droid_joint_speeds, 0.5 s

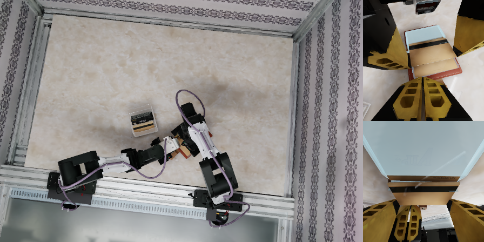R joints 26 102 60 -55 -16 66, 213 -144 28, -24 18 -95, -66 -75 2, 84. L joints -64 111 45 26 -8 -7, 205 -96 15, 44 -63 -64, -82 -57 0, 0. Camera 55 -150 1451, 18 2 -98, 11 -99 0

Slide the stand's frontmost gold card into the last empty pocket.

[0.02, 0.09, 0.09, -0.07, 0.07, 0.00, 0.15, 0.00, -0.01, 0.01, -0.02, 0.00, 0.00, 1.00]
